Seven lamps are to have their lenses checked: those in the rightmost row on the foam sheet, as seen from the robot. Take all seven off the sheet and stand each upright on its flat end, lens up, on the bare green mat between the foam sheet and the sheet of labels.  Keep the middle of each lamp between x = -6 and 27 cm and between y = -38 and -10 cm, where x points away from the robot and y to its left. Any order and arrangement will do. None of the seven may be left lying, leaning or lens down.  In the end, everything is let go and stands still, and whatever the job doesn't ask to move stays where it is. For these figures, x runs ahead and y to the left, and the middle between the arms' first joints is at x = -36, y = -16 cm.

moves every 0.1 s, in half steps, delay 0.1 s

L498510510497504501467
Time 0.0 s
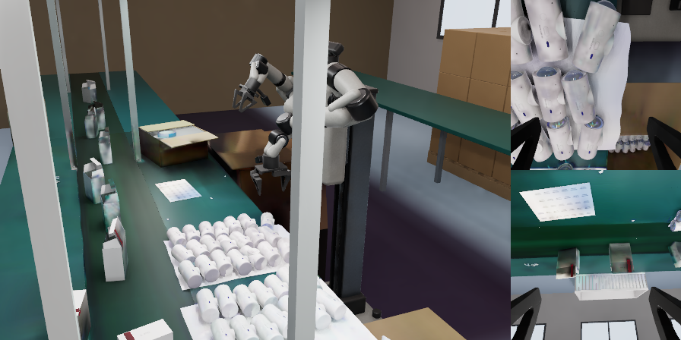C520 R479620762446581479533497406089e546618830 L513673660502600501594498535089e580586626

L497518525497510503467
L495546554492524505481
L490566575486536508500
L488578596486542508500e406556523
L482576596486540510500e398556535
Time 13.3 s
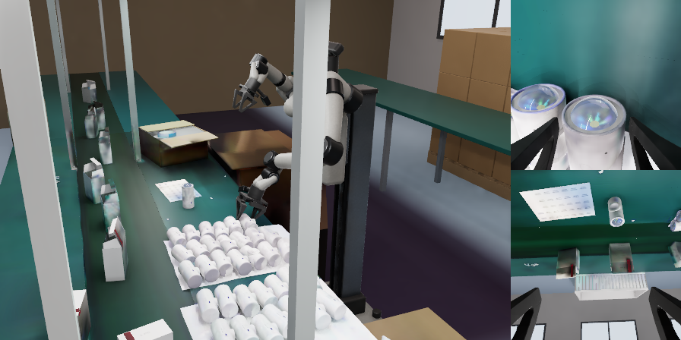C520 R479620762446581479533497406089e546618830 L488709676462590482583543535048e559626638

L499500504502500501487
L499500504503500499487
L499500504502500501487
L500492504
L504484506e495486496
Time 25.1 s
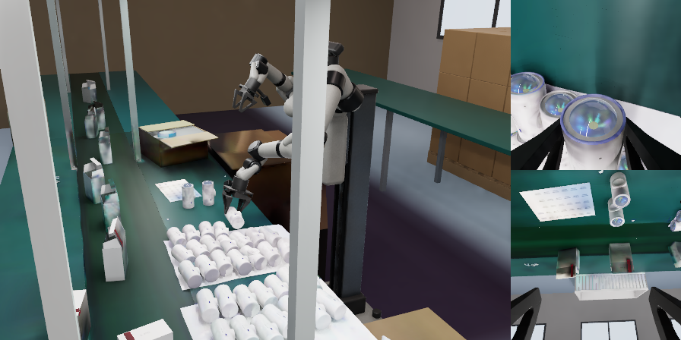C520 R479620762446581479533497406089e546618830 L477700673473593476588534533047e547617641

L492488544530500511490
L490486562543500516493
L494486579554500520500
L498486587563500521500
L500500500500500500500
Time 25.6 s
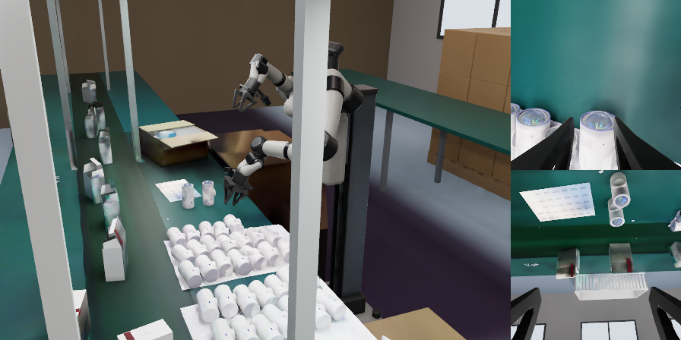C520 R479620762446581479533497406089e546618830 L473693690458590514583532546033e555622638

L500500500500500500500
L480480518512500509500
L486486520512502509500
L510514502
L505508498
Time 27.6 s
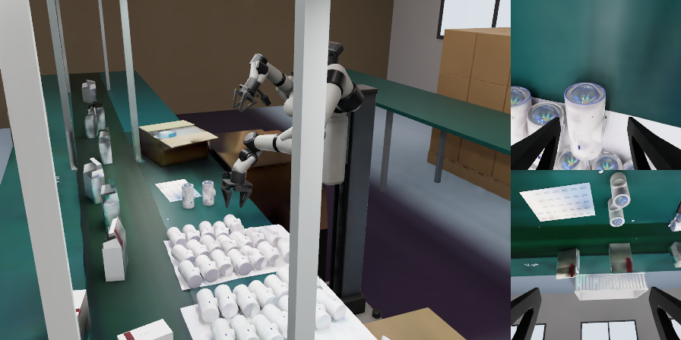C520 R479620762446581479533497406089e546618830 L478695679487598484590518540056e543613643

L494490493491500495500
L501496496
L500496500
L500496500
hold
hold
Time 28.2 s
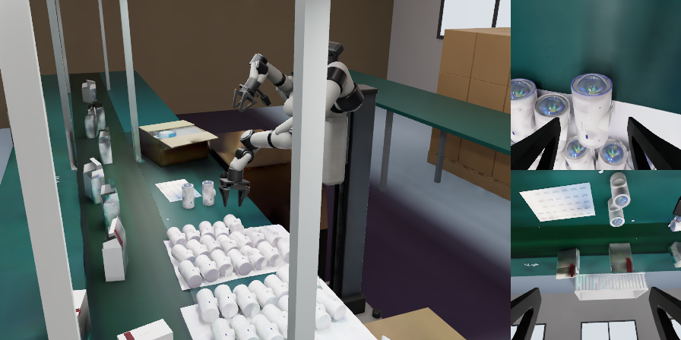C520 R479620762446581479533497406089e546618830 L477694678490598481590517539056e539609646

hold
hold
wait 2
L498506499
L497514497
L494534493
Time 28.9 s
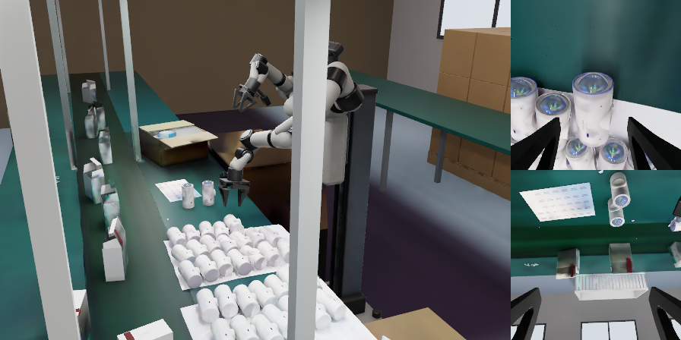C520 R479620762446581479533497406089e546618830 L476694677490597479590518540056e539610646

L493550491
L494556493
L491552495
L490542498
L491530501
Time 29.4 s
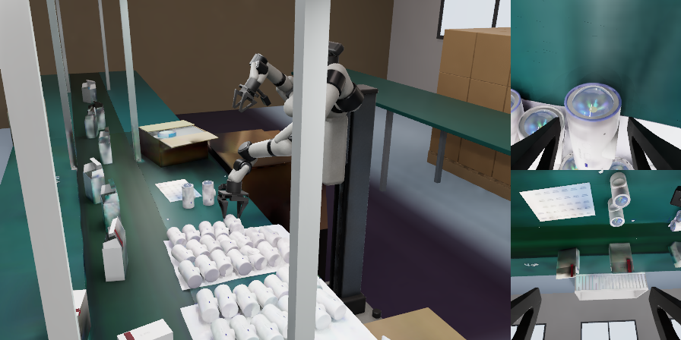C520 R479620762446581479533497406089e546618830 L476707674491597479590517540056e539615648

L492516504
L493510502
L492504504
L492500504
L494500504501502503478
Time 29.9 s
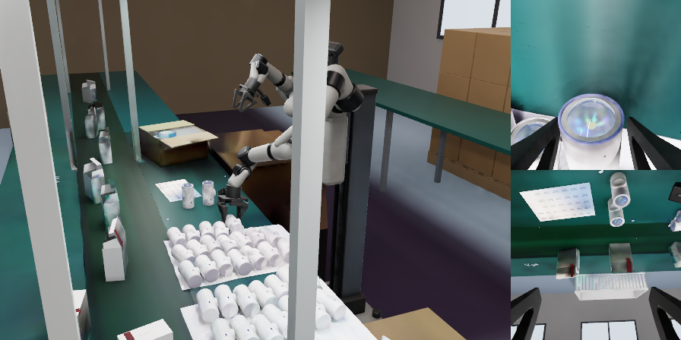C520 R479620762446581479533497406089e546618830 L476709674491597479590517540056e539618649

L495500502501502503478
L495500502501502503487
L497500503501500503487
L497500501502500501487
L500492500
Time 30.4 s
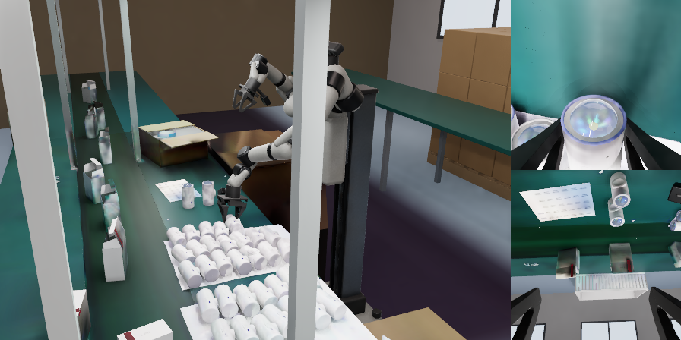C520 R479620762446581479533497406089e546618830 L475709674490597480590518539048e539617649

L501484503
L503466503
L504450500
L507456494
L507470494
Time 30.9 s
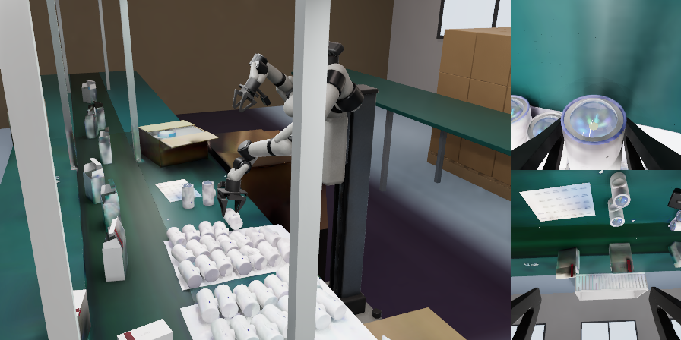C520 R479620762446581479533497406089e546618830 L474703676488598481591518538047e539615647

L510488495
L508496495
L508500495
L508500496
L508498496
L508500496
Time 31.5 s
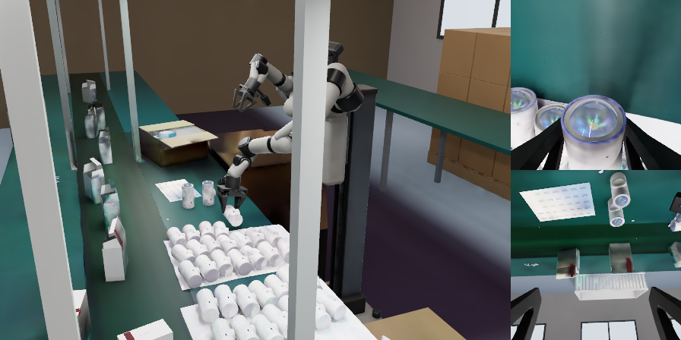C520 R479620762446581479533497406089e546618830 L475700676488597481590518538047e539613647

L503498497
hold
hold
hold
hold
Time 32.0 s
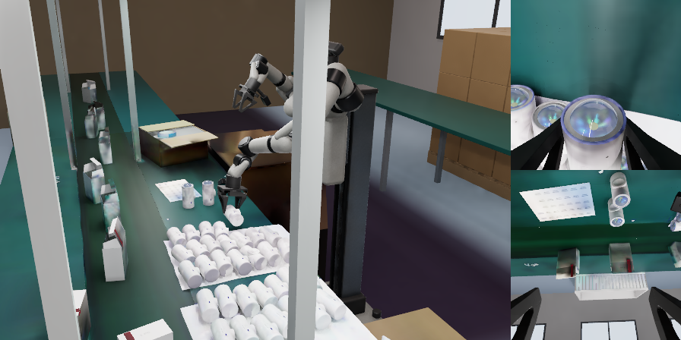C520 R479620762446581479533497406089e546618830 L475700676489597480590518539047e540613646

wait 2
L501498509506500502490
L499496519513500505490
L493490542531500514490
L489484560544500518490
L495484573554500520490
L496484581560500522490
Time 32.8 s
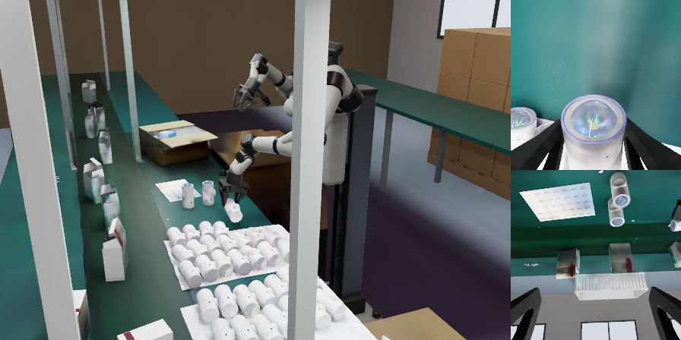C520 R479620762446581479533497406089e546618830 L473695688478597510589516543047e548619641

L496482586563500525490
L498482587564500523490
L499486589564500523490
L495486594564500523490
L497488601566500524490
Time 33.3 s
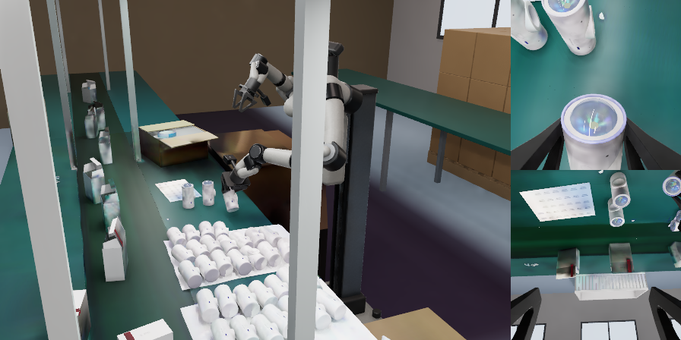C520 R479620762446581479533497406089e546618830 L472690711460570559587508549047e563634640

L493492600566498524490
L493498595563498521490
L492496597561498520490
L489502581547500517490
L489512564536500513490
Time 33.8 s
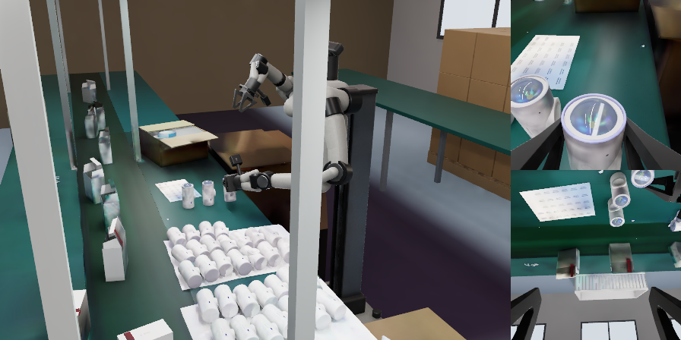C520 R479620762446581479533497406089e546618830 L471690734451524584586498551047e570651652

L489520536518498509490
L487520517509498505490
L491510507
L492504504
L496502500
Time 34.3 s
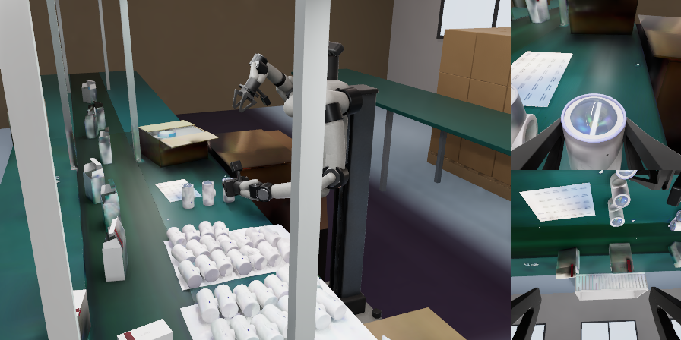C520 R479620762446581479533497406089e546618830 L469694739451515586586497550047e569657661

L496502499
L496502499
L496502499
L496502499
hold
hold
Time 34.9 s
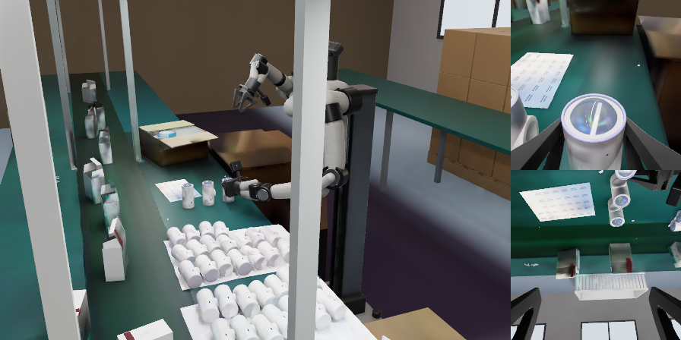C520 R479620762446581479533497406089e546618830 L469694739451514586586497550047e569657662

hold
hold
L500502500500498500520
L500502500500500500520
L500500500500500500515
hold
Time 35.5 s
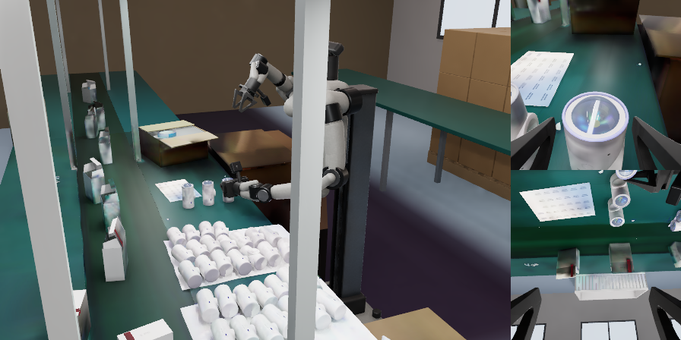C520 R479620762446581479533497406089e546618830 L469695739450515585586497551065e569657662

L499494502
L499496502
hold
L505492493498500499500
L509488486496500500500
L522478463487498500500
L533476444480498497500
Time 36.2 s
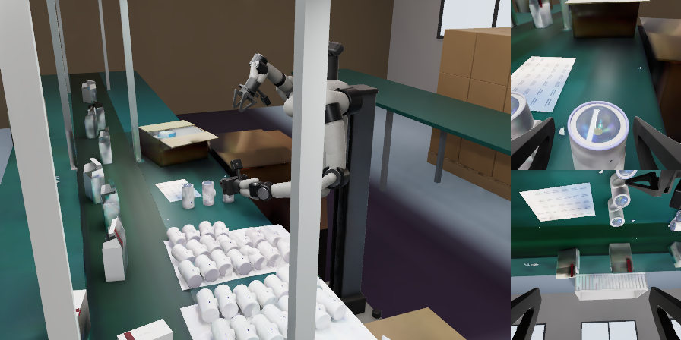C520 R479620762446581479533497406089e546618830 L470691737449516585586500552065e571654657

L533476423469498497500
L527484408458496497500
L520500394446494497500
L512512387437492498500
L503520382430492498500
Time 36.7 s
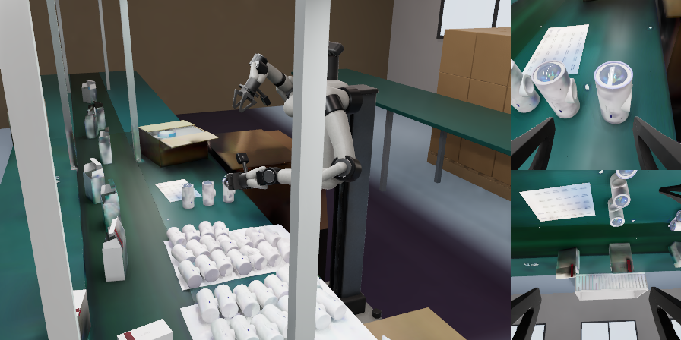C520 R479620762446581479533497406089e546618830 L475687714446547570584518552065e575640640

L499520380430492498500
L495518379430492500495
L495516379430492500495
L495514381432492500494
L495510381432494500500
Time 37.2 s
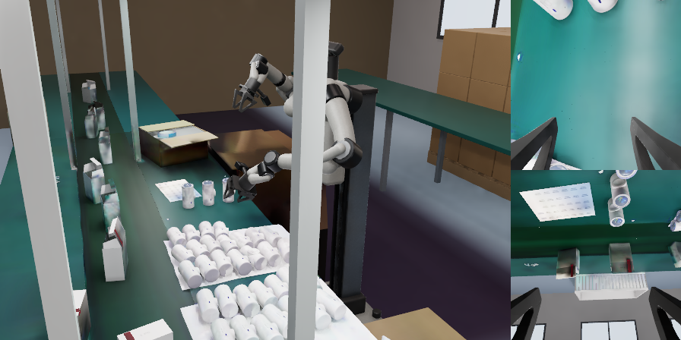C520 R479620762446581479533497406089e546618830 L474692685443578526581546537060e572625632

L495510392439494499500
L496512401445492499500
L496508435462494499500
L496504464477498498500
L497500480489498500500
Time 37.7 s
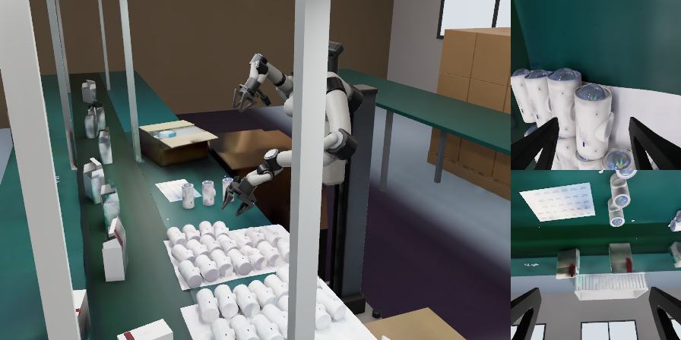C520 R479620762446581479533497406089e546618830 L474695665443582490580557518059e568618631

L502502490
L504502495
L504502495
L503502497
L504502495
L503502497
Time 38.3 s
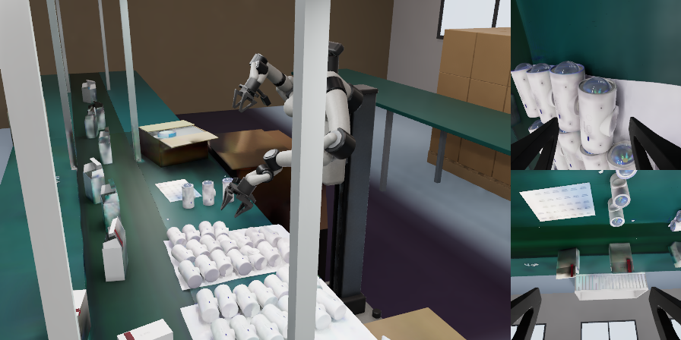C520 R479620762446581479533497406089e546618830 L474694663443582488580558518059e567618631

hold
L497508497
L491514497
L480528491
L472538494
L466540494
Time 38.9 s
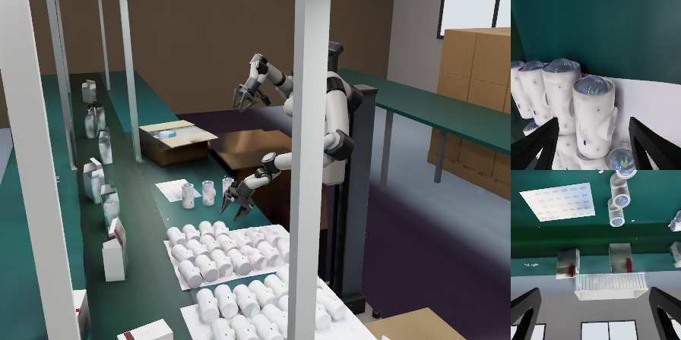C520 R479620762446581479533497406089e546618830 L471700661445582487580557518059e565620633

L467540498
L470530502
L478522502
L484512503
L489506502
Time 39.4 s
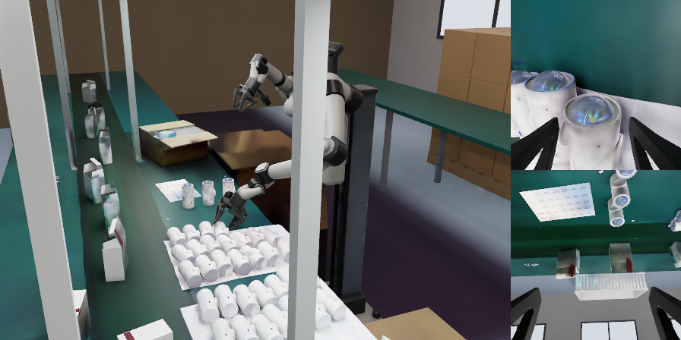C520 R479620762446581479533497406089e546618830 L466707660445582487580557518059e562626636

L493502502
L491498501
L492496499499500502475
L494498500500500500475
L496498500500500500487
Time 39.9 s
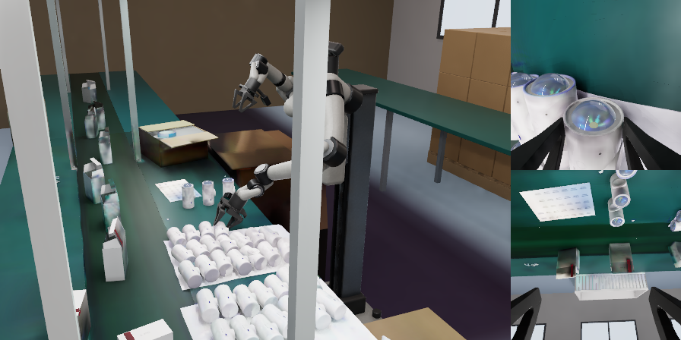C520 R479620762446581479533497406089e546618830 L465708660444582487580557518047e561626636

L497498501500500500488
L497498501502500501488
L501490503
L504482501
L511464504
L519452501
L518458496
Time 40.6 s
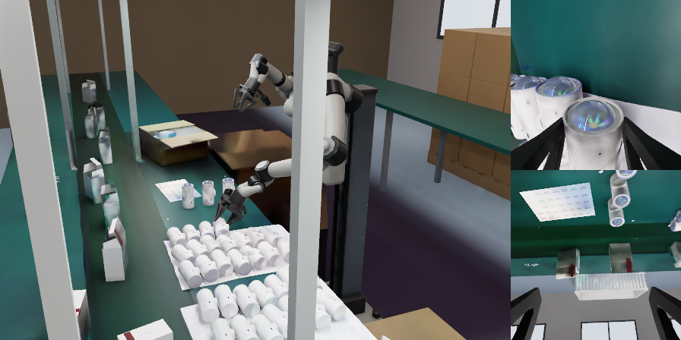C520 R479620762446581479533497406089e546618830 L467702662443582489580558518047e562624635

L514470497
L510488495
L506496496
L504498495
L504498495
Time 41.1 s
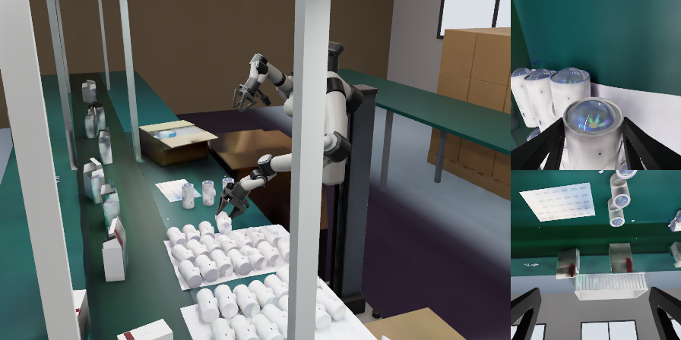C520 R479620762446581479533497406089e546618830 L468699662443582488579558518047e563621633

L503498497
hold
hold
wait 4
L494490504506500502490
L488480510513500505490
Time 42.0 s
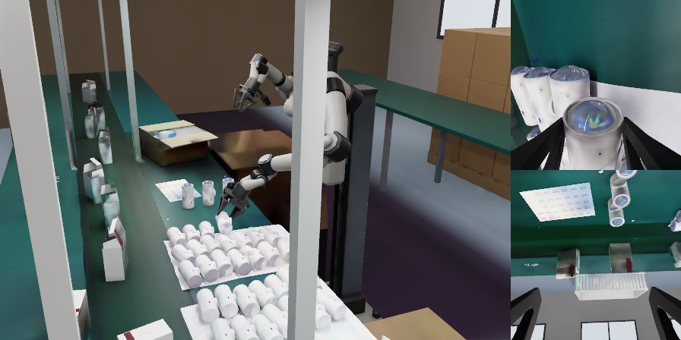C520 R479620762446581479533497406089e546618830 L469699662444582488580557519047e564621633

L469456521530498511490
L458438534544498514490
L447428545553496517490
L443430550561496520490
L441454557565496522490
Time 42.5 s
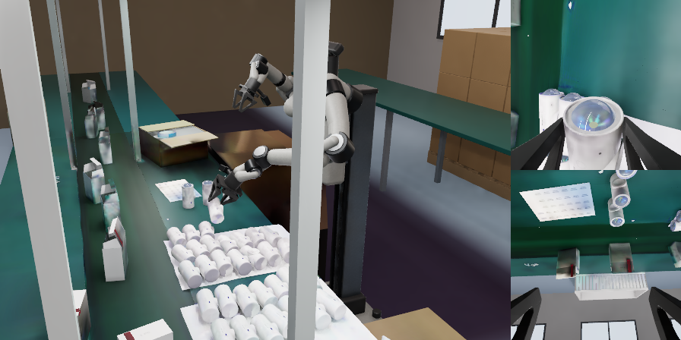C520 R479620762446581479533497406089e546618830 L457682670434573518572554544047e566624633

L441478561565496520490
L437508568568494519490
L432518564568494519490
L430524568568494519490
L431520571570494519490
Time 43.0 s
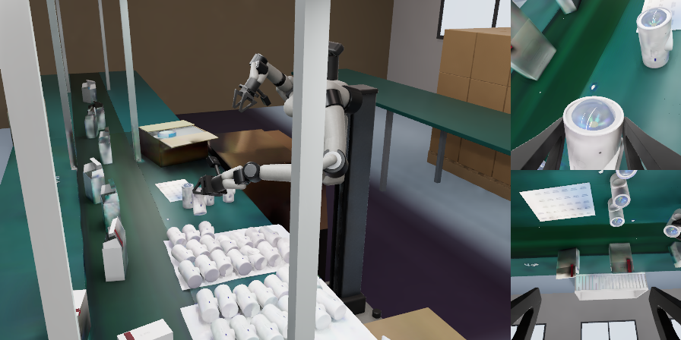C520 R479620762446581479533497406089e546618830 L441682684423541548562531572047e562641645

L433518571568496519490
L435518568563496519490
L445522557550496514490
L454522551538498512490
L469518533520498509490
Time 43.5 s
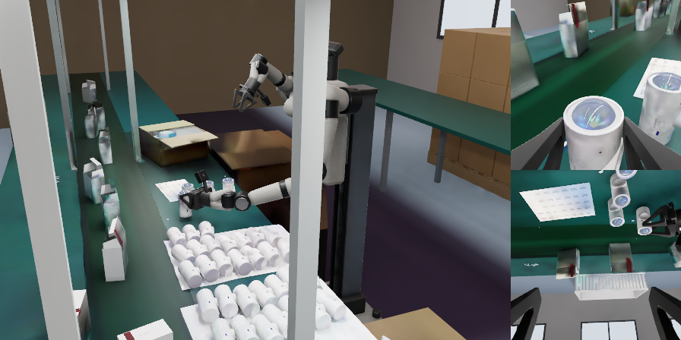C520 R479620762446581479533497406089e546618830 L427691697418505557557501582047e550652667

L480516525509500503490
L490506516
L497506509
L500506506
L500504506
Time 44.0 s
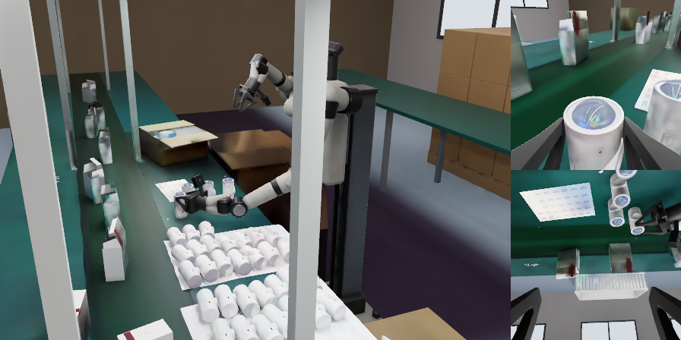C520 R479620762446581479533497406089e546618830 L424693699418502557557499582047e541650675

L500506504
L503504503
L502504505
hold
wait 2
L499500502500500500521
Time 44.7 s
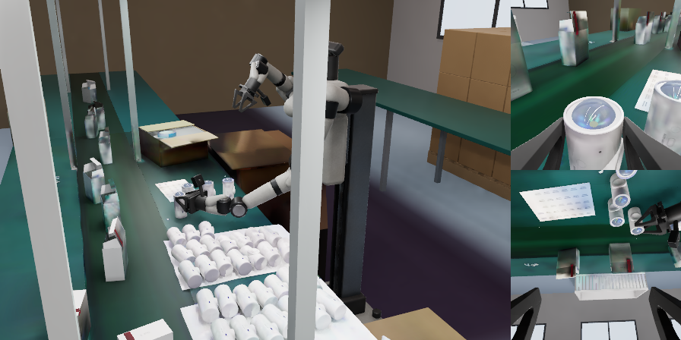C520 R479620762446581479533497406089e546618830 L424693699418502557557499582047e541650675

L500500500500500500521
L500500500500500500515
hold
hold
hold
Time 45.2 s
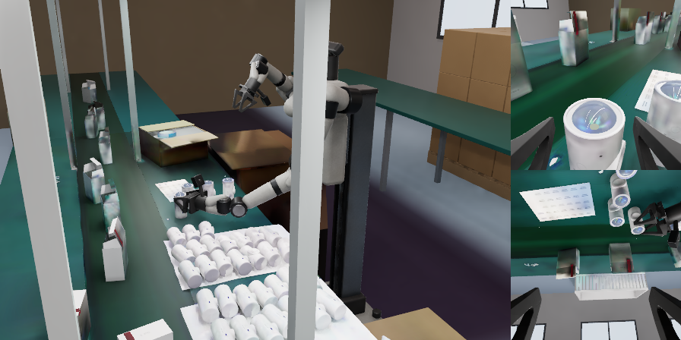C520 R479620762446581479533497406089e546618830 L424693699418502557557499582066e543650673

hold
L508494496496500499500
L514488490492500497500
L532486465477500492500
L550492446467500486500
L559496439452504480500
L556502433443506475500
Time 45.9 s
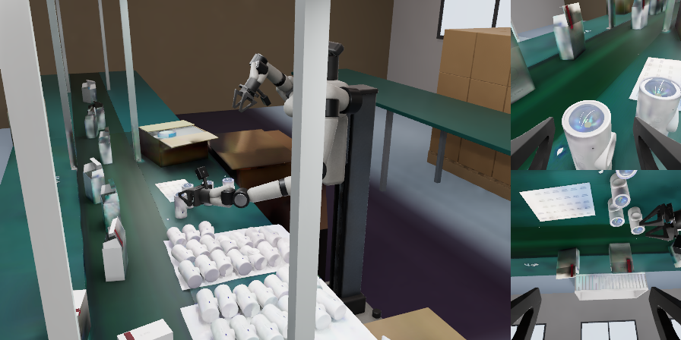C520 R479620762446581479533497406089e546618830 L433689696421521557560511579066e553649660

L547500430436506477500
L541504430432506477500
L541512436431508474496
L539506435432508475500
L537500435434508476495
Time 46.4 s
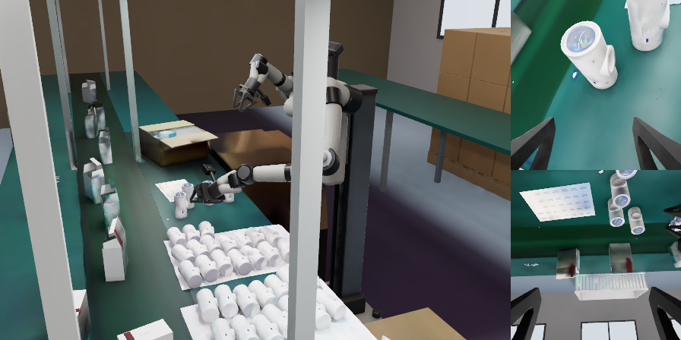C520 R479620762446581479533497406089e546618830 L445692682435567536571536560062e556633642

L536500437434508476500
L537500439432508475500
L536498443432508475500
L527492450442508479500
L519490460449508481500
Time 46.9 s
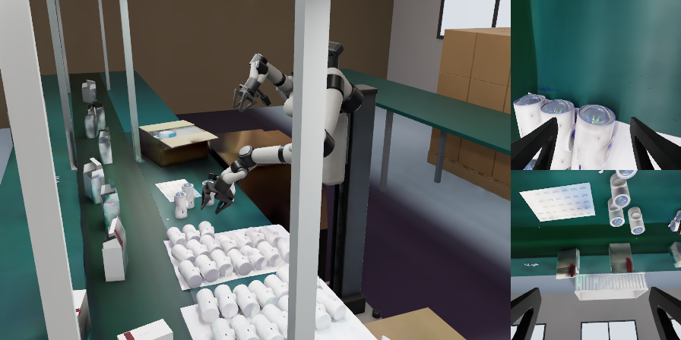C520 R479620762446581479533497406089e546618830 L457695668456590494585544529060e550617639

L512494466464504487500
L504494478479502492500
L500494487490500498500
L498496493
hold
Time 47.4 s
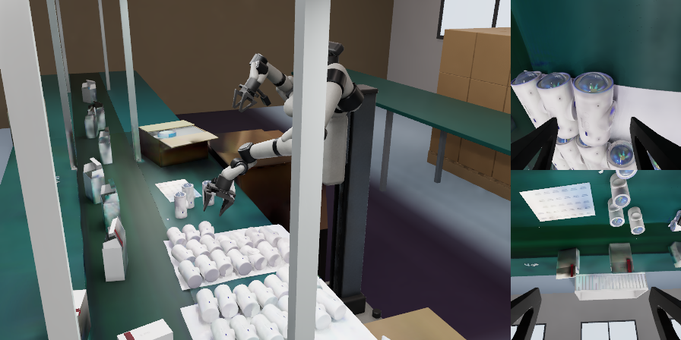C520 R479620762446581479533497406089e546618830 L459694663462590478589542519060e545612641

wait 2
L495504496500498496500
L491508497501498492500
L484516496502498490500
L480524497504498489500
L476532495503500492500
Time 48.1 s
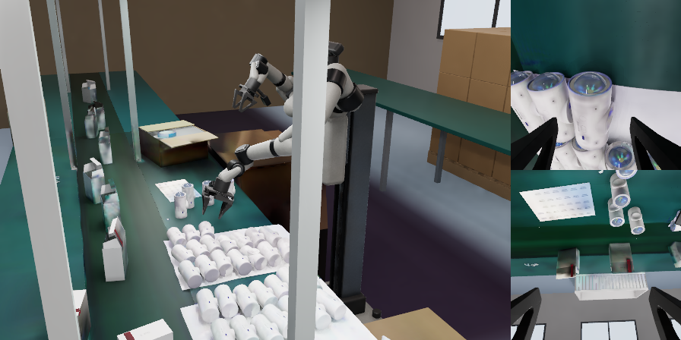C520 R479620762446581479533497406089e546618830 L457698661469592478591536521060e542613644

L478540496
L487544500
L490542498
L488528498
L489520500
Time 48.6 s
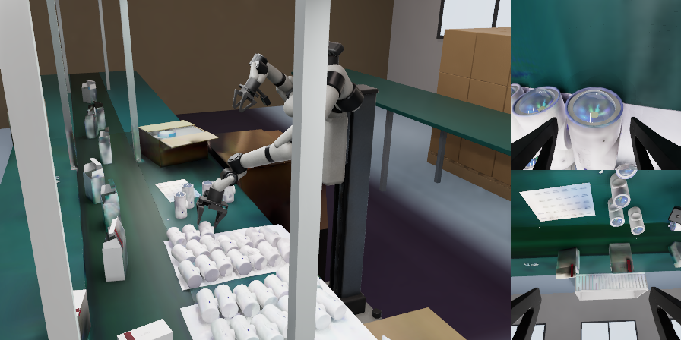C520 R479620762446581479533497406089e546618830 L453707659470593477592534521060e539617648

L493512502
L493508502
L494502500
L496500500
L496500500502500501474
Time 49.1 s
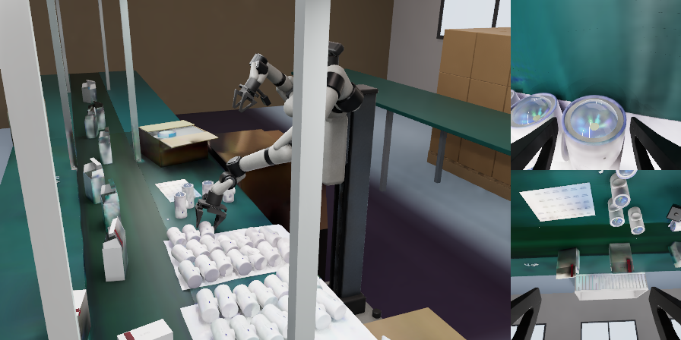C520 R479620762446581479533497406089e546618830 L452709659470593478592534521060e538619649

L495500502502500501474
L497500501502500501486
L499500502502500501487
L497500501502500501487
L500492500
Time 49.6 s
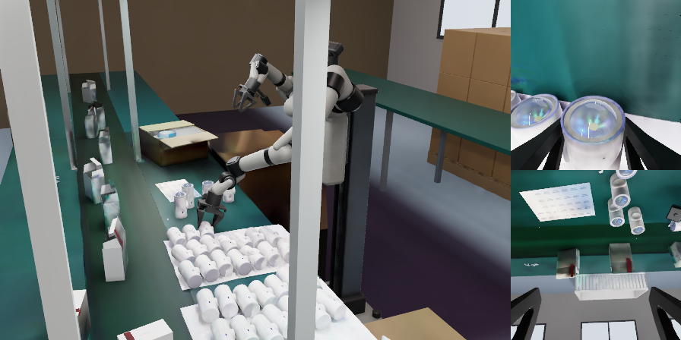C520 R479620762446581479533497406089e546618830 L452709659470593479591534521047e538618649

L504482501
L509464505
L511450498
L510456491
L510470491
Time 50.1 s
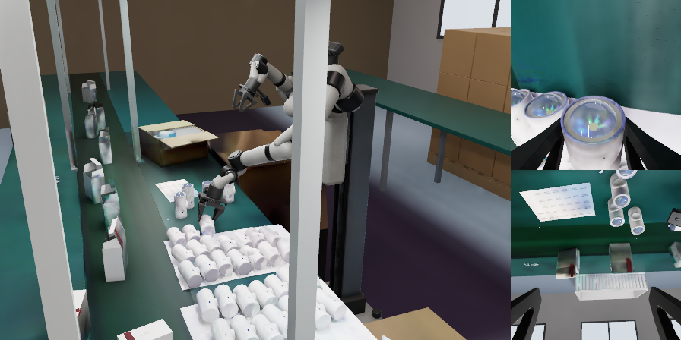C520 R479620762446581479533497406089e546618830 L452701662468593480591536520047e539616647

L511488493
L508496496
L505498493
L504498495
L504498495
L504498495
